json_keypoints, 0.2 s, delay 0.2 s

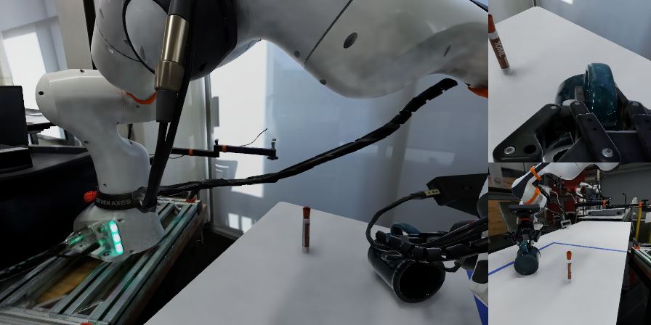R 601 -15 109, -28 82 -50, 94 33 0, 34. Camera 357 -493 399, -16 94 -30, 99 17 0
{"arm": {"points": [635.1, -112.9, 169.3, 575.7, -23.7, 108.9, 626.4, -6.1, 108.8]}}

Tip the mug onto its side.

{"arm": {"points": [627.9, -97.5, 194.4, 574.1, -25.2, 110.7, 625.0, -7.5, 110.6]}}
